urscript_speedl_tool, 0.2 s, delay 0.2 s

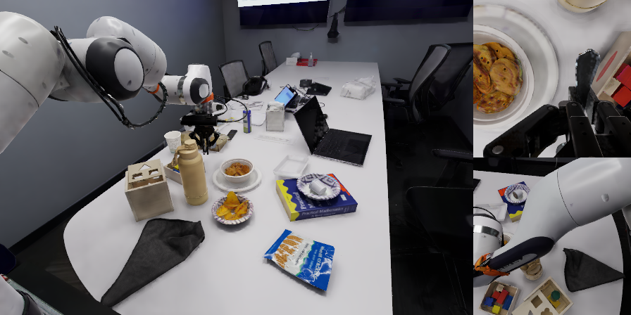R -157 481 860, -3 99 -10, -99 -2 12, 12. Camera 620, -3 52 86, 100 6 0

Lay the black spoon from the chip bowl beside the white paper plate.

speedl(in_tool([0.001, -0.001, 0.001, 0.00, 0.00, 0.00]), a=5)
rq_move(255)
